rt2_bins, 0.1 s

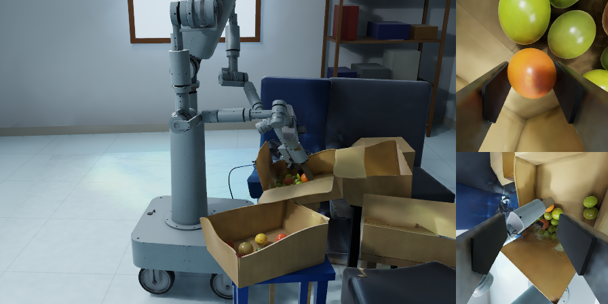R 466 -167 388, 25 69 -68, 11 -72 -69, 58. L 526 -32 173, 52 -5 -85, -46 82 -33, 47. Base. Head -24 71. Camera 391 -2062 1027, -11 93 -34, 99 11 0

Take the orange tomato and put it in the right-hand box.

0 128 128 128 128 128 128 87 122 128 138 128 128 128 128 128 128 128 128 128
